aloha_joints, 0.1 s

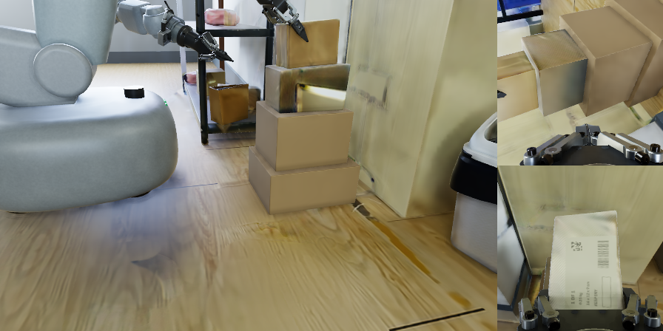R joints -126 -25 81 123 123 -13 50, 532 -254 445, 69 0 -73, 5 -100 5, 71. L joints 51 -41 28 -123 74 18 21, 404 -29 366, 70 -62 -35, -8 43 -90, 0. Camera 159 -1120 507, 25 88 -41, 96 -27 1
[0.896, -0.722, 0.487, -2.149, 1.287, 0.309, 0.370, 0.00, -2.206, -0.429, 1.415, 2.138, 2.143, -0.228, 0.879, 0.73]

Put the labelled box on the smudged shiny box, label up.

[0.896, -0.722, 0.487, -2.149, 1.287, 0.309, 0.370, 0.00, -2.204, -0.431, 1.418, 2.135, 2.152, -0.237, 0.879, 1.00]
